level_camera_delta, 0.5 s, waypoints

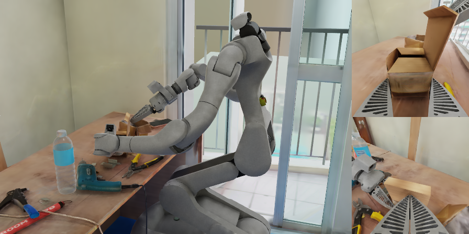R -201 689 1840, -80 55 -25, -30 -1 95, 0. L -273 805 1773, 3 46 88, 100 0 -3, 100. Base. Camera 845, 0 34 94, 100 0 0

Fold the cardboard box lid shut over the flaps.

R423528493500500497500 L500500500500500500496 B500500500
